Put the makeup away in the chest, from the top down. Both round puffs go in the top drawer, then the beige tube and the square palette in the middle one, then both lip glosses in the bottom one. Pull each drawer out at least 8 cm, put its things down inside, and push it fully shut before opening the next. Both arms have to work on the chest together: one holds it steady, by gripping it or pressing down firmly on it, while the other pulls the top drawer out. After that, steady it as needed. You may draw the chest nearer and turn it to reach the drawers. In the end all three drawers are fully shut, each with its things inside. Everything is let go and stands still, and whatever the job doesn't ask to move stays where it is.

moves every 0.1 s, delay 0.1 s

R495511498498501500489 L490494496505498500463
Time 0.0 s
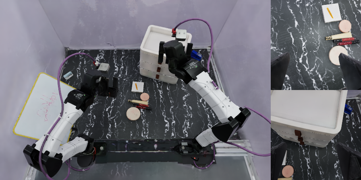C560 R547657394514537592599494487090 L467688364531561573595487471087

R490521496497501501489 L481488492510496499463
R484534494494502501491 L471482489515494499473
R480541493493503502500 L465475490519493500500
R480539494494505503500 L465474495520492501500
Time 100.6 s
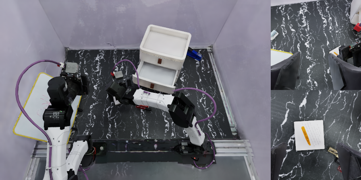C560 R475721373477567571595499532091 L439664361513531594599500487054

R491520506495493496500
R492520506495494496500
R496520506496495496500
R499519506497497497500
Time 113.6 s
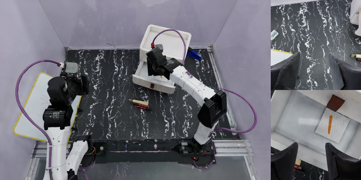C560 R527693392493573568599495516050 L439664361513531594599500487054

R467491453487470498500
R468498455487470497500
R469509458487470496500
R470515462487470495500
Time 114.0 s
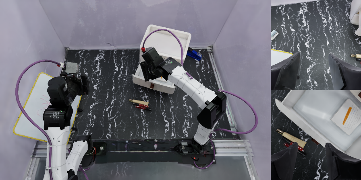C560 R519692382480580557591494541050 L439664361513531594599500487054

R470522467487469495500
R471524471488469495500
R472526476489469496500
R472526479490469496500
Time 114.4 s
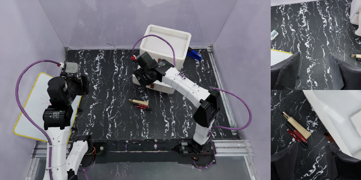C560 R512701376475587542578492562050 L439664361513531594599500487054

R473527481490469496500
R473528482491469496500
R473528483491468496500
R474527484491468496500
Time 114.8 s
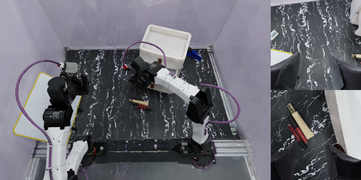C560 R506713374473593527557493582050 L439664361513531594599500487054

R475525486492470497500
R479522487492473497500
R483517486493476498500
R486507486494482500500
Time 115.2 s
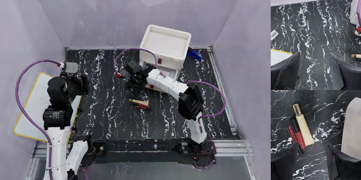C560 R502722374475595516537494593050 L439664361513531594599500487054

R487504486494484500500
R488503487494486501500
R487504487494487500500
R489507486494488500500
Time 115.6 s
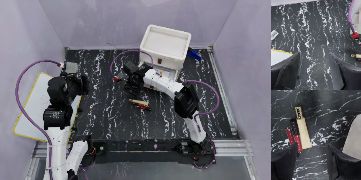C560 R500725374475596513528494596050 L439664361513531594599500487054

R490506485494489500500
R490505486494489500500
R489503486494490501500
R489501487494491501500
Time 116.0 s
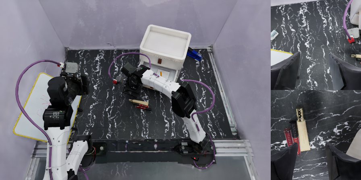C560 R500727374477597511522494597050 L439664361513531594599500487054

R491499485494493502500
R492497485494494502500
R493496485494495503500
R493496485494496503500
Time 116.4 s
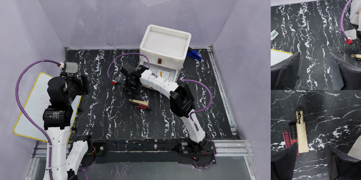C560 R499728374477597510519495598050 L439664361513531594599500487054

R493496485494496503500
R493496487495497502500
R495496491497498502500
R497498495
